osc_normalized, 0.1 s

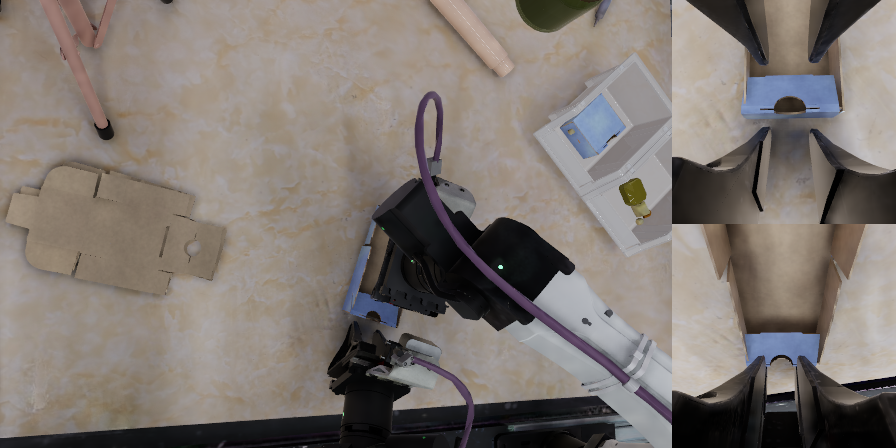R 250 -27 60, -1 0 -100, -32 -95 0, 27. L 192 -6 25, 81 -28 -51, -33 -94 -1, 33. Camera 302 199 703, 5 -24 -97, -1 -97 24

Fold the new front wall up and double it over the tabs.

[0.000, 0.000, 0.000, 0.000, 0.000, 0.000, 0.43, 0.000, 0.000, 0.000, 0.000, 0.000, 0.000, 0.26]
